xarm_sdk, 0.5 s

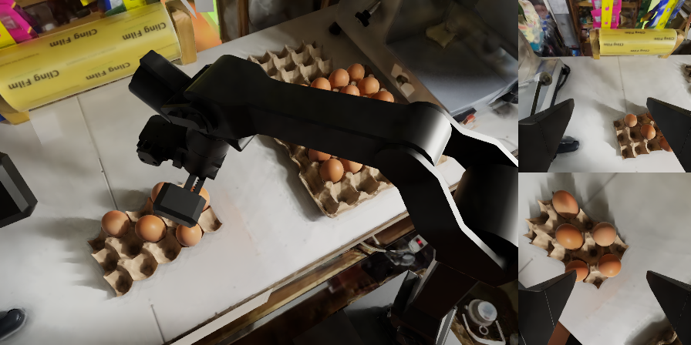R 346 -25 122, 22 22 -95, 70 -71 -1, 86. L 351 219 290, 76 -3 -65, -3 -100 1, 86. Camera 70 5 611, 43 -23 -87, -47 -88 1
right.set_servo_cartesian([346.5, -25.4, 122.0, -179.5, -18.2, 44.4])
right.set_gripper_position(847)
left.set_servo_cartesian([351.4, 218.5, 290.2, 178.8, -49.7, -0.6])
left.set_gripper_position(850)

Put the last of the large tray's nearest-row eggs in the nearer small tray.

right.set_servo_cartesian([344.1, -27.2, 135.9, -179.5, -18.2, 44.6])
right.set_gripper_position(844)
left.set_servo_cartesian([351.4, 218.6, 290.2, 178.9, -49.7, -0.7])
